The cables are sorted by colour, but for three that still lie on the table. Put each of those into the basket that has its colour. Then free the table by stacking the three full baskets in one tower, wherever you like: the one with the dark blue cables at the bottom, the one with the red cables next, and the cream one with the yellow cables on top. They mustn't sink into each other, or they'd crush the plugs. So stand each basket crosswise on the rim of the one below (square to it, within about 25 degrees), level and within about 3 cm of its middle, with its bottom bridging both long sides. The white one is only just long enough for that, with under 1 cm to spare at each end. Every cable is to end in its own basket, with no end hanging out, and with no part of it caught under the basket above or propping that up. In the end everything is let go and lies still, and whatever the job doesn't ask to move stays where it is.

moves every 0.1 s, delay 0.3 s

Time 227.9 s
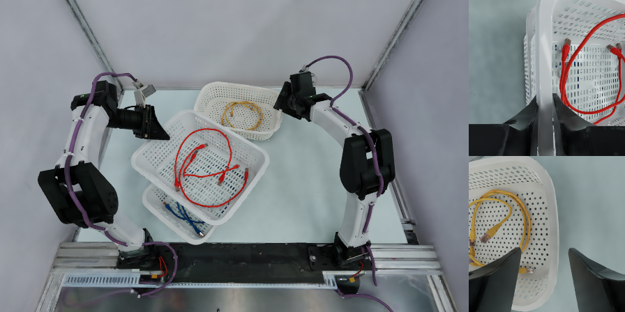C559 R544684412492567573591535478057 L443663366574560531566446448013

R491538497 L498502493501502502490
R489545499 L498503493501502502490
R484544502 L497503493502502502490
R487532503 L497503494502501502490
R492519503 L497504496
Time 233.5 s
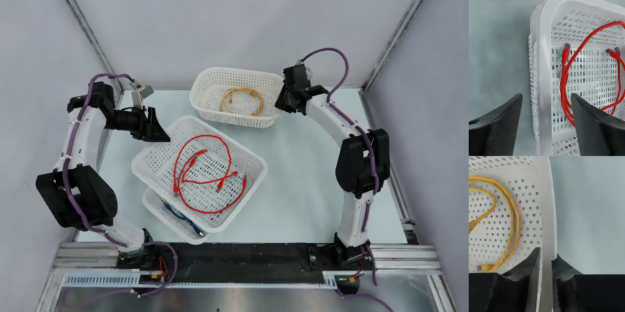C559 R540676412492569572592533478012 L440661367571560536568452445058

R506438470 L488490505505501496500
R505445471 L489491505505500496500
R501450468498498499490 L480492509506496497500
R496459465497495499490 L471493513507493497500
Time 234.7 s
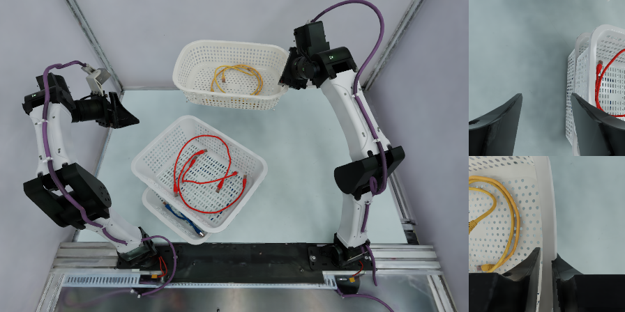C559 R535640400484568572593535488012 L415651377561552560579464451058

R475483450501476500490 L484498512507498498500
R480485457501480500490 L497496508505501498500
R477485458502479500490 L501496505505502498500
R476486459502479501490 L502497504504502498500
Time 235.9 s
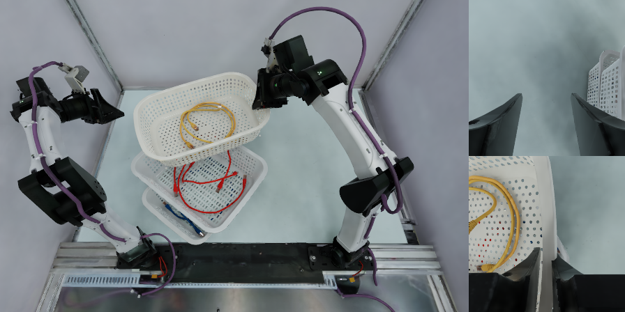C559 R512639375451570552587535535012 L402651383555545570584467456058

R485518467502483502490
R490525474502489503490
R495514484503493503490
R498503488503495502490
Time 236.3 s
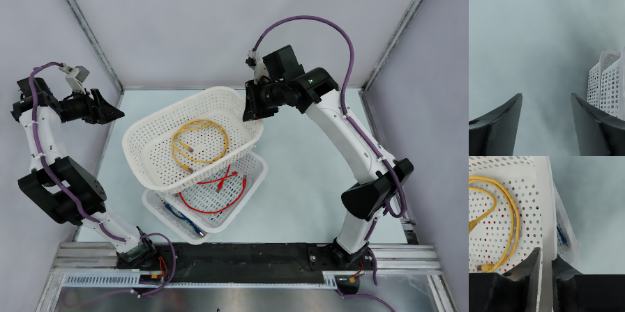C559 R505643366442570541579535550012 L402652384555545570583467456058

R500502491500496500490
R501503491499496499490
R502503491498497499490
R502504490498497499490
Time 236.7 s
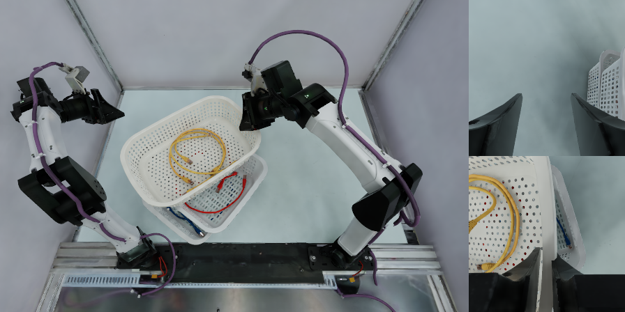C559 R503647363438567541575536555012 L402652384555545570583467456058

R502503490498497499490
R503503491498498499540
R503504492498498498540
R503504494498499498540
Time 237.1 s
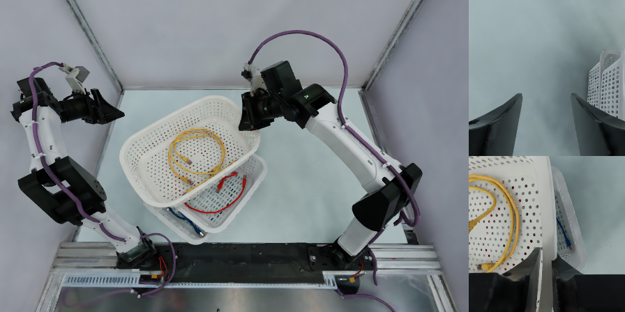C559 R502647363437566541575536556012 L402652384555545570583467456058

R505503497499501497510
R506503499499501497506
R506502500500501497500
R505501501
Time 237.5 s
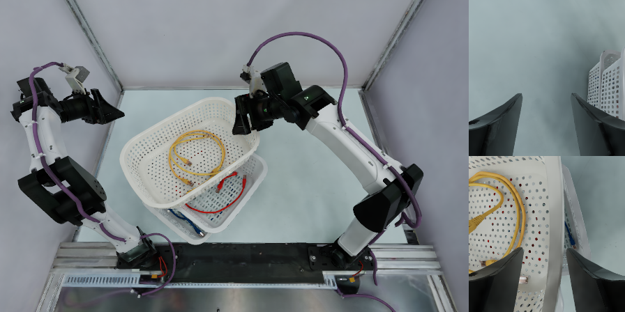C559 R501647361435566538572538558054 L402652384555545570583467456058

R504500503
R503499503
R506485507
R508472509
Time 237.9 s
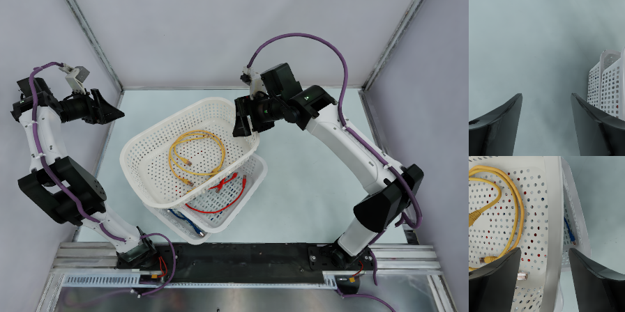C559 R502648360436568536573537558058 L402652384555545570583467456058

R510462511
R509467514
R509486511496501498500
R506499508493500497500
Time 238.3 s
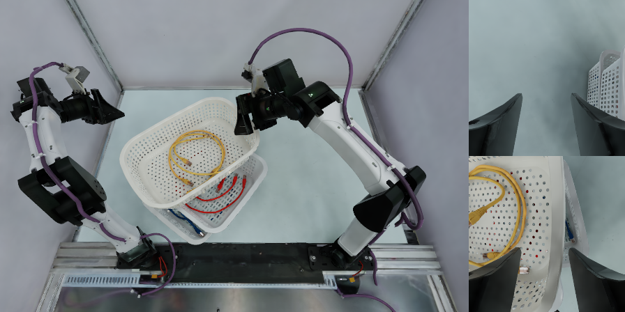C559 R504642360436567539573536559058 L402652383555545570583467456058

R504504506492499497500
R503502505493499498500
R502501505495499499500
R501501504495498500500
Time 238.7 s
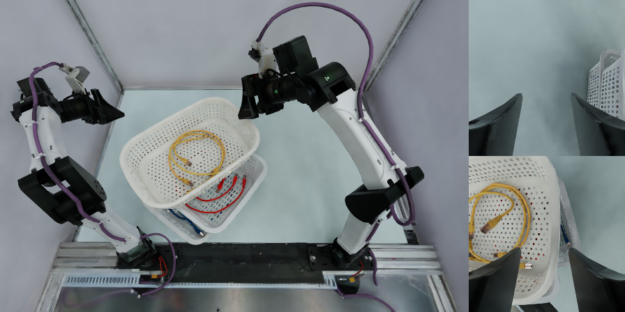C559 R507631363437565542574534559058 L402652383555545570584467456058

R500502505495498500500
R500501507496499500500
R500502507496499500500
R499506506495499500500
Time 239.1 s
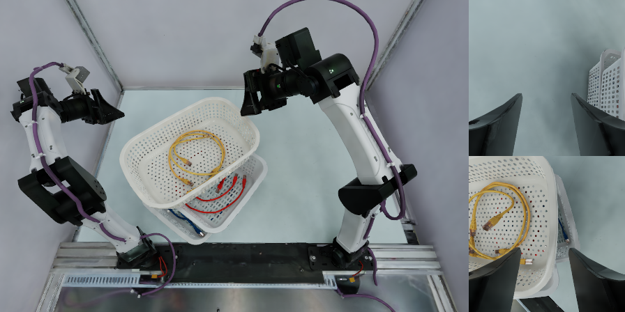C559 R508628364437566541574534558058 L402652383555546570584467456058

R498508505495499500500
R497510505496499500500
R496510505496499500500
R496509506497499500500
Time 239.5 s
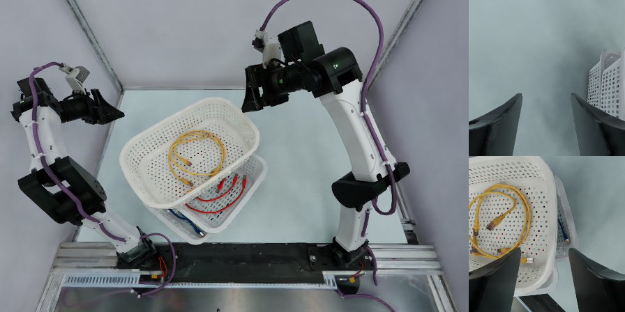C559 R509626364437566541574534558058 L402652383555546570584467456058

R496509506497499500500
R496508506
R498505505
R499500502
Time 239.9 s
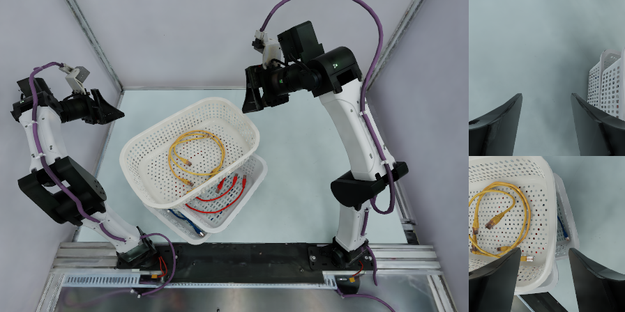C559 R509627364437567540574535558058 L402652383555546570584467456058

R500497500
R500496500
R500498500
R500498500
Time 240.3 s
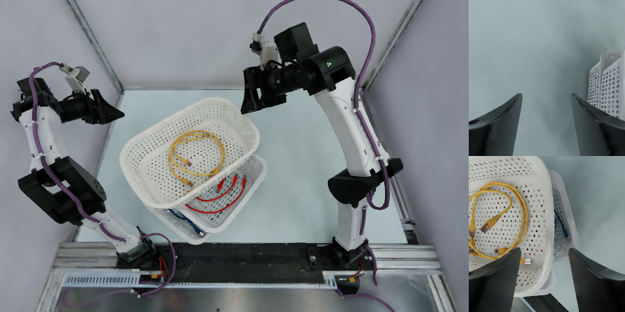C559 R508629365437568538574536557058 L402652383555546570584467456058

hold
hold
hold
hold
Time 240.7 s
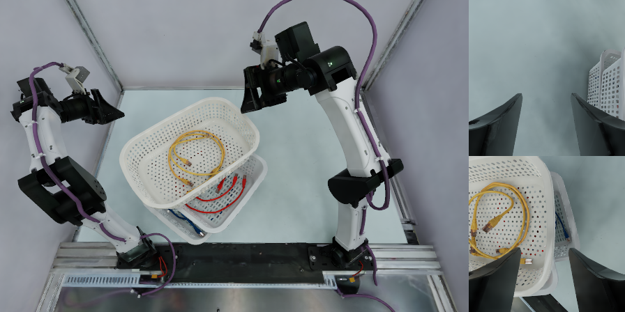C559 R508629365437568538573536558058 L402652383555546570584467456058

hold
hold
hold
hold
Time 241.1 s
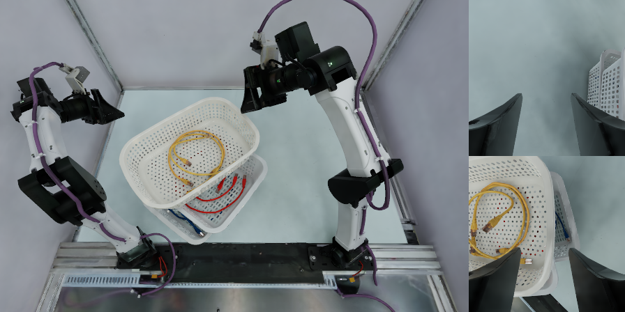C559 R508629365437568538573536558058 L402652383555546570584467456058

hold
hold
hold
hold
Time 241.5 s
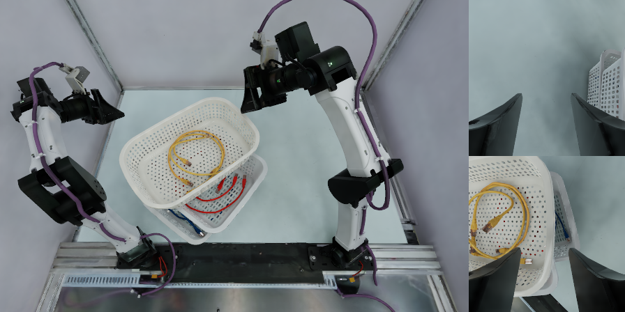C559 R508629365437568538573536558058 L402652383555546570584467456058

done
